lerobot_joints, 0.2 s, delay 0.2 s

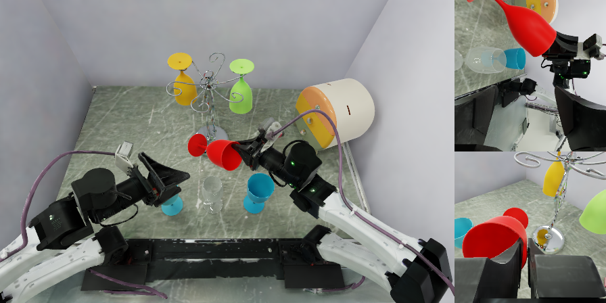R joints 39 53 32 20 -13 -1, 250 -57 272, 63 78 0, 78 -63 2, 5. L joints -53 27 40 -29 -4 -78, 129 95 284, 64 -72 -28, 1 -35 94, 86. Camera -124 -4 854, 52 -4 -86, -1 -100 4
{"right_j1.pos": 38.7, "right_j2.pos": 53.2, "right_j3.pos": 32.2, "right_j4.pos": 20.5, "right_j5.pos": -12.6, "right_j6.pos": -1.2, "right_grip.pos": 6, "left_j1.pos": -52.9, "left_j2.pos": 27.5, "left_j3.pos": 39.5, "left_j4.pos": -28.7, "left_j5.pos": -4.2, "left_j6.pos": -78.4, "left_grip.pos": 99}

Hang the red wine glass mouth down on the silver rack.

{"right_j1.pos": 49.9, "right_j2.pos": 63.7, "right_j3.pos": 27.6, "right_j4.pos": 51.3, "right_j5.pos": 0.5, "right_j6.pos": -0.2, "right_grip.pos": 0, "left_j1.pos": -55.0, "left_j2.pos": 24.6, "left_j3.pos": 29.1, "left_j4.pos": -8.9, "left_j5.pos": -14.3, "left_j6.pos": -93.5, "left_grip.pos": 100}
